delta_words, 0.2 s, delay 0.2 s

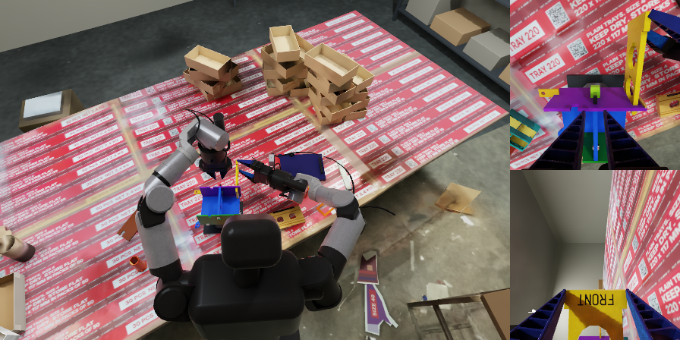R -97 1090 743, -87 0 49, 0 100 0, 78. L -172 1004 631, -1 100 7, 100 1 2, 25. Camera 1220, -2 83 55, 100 3 0

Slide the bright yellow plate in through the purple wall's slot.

R right 1 down 1 near 10 tipaway 0 close 41 L right 0 tipaway 0 open 1
